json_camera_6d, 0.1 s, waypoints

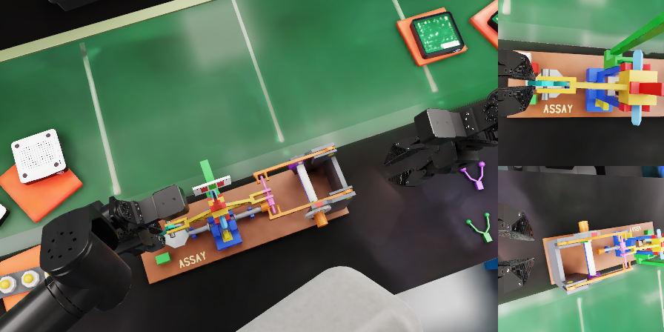R 264 9 974, -49 33 81, -16 -94 29, 23. L -177 138 1044, 24 20 95, 34 90 -28, 6. Camera 1142, 0 -29 -96
{"right": {"position": [0.264, 0.009, 0.974], "rotation": [-0.856, -0.016, -0.517, -0.156, -0.945, 0.288], "gripper": 0.023}, "left": {"position": [-0.177, 0.138, 1.044], "rotation": [0.909, -0.391, -0.147, 0.342, 0.899, -0.275], "gripper": 0.006}}

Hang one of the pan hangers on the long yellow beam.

{"right": {"position": [0.263, 0.008, 0.974], "rotation": [-0.854, -0.017, -0.520, -0.157, -0.944, 0.290], "gripper": 0.024}, "left": {"position": [-0.177, 0.140, 1.046], "rotation": [0.909, -0.390, -0.147, 0.340, 0.899, -0.277], "gripper": 0.000}}
